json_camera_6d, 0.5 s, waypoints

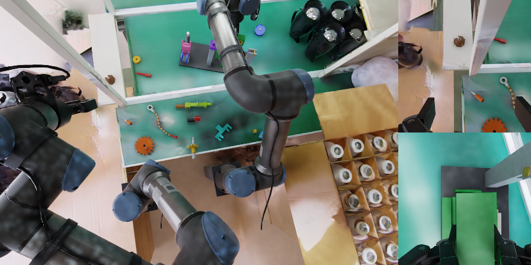R 188 -489 959, 16 37 91, -11 93 -36, 37. L -380 -90 574, -14 -33 93, 98 -15 9, 88. Camera 994, 8 -15 -99
{"right": {"position": [0.188, -0.489, 0.959], "rotation": [0.982, 0.046, -0.185, -0.111, 0.927, -0.358], "gripper": 0.037}, "left": {"position": [-0.380, -0.090, 0.574], "rotation": [-0.114, -0.930, -0.351, 0.984, -0.154, 0.089], "gripper": 0.088}}

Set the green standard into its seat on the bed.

{"right": {"position": [0.189, -0.486, 0.976], "rotation": [0.981, 0.056, -0.187, -0.121, 0.926, -0.358], "gripper": 0.000}, "left": {"position": [-0.381, -0.090, 0.574], "rotation": [-0.114, -0.930, -0.351, 0.984, -0.154, 0.089], "gripper": 0.088}}
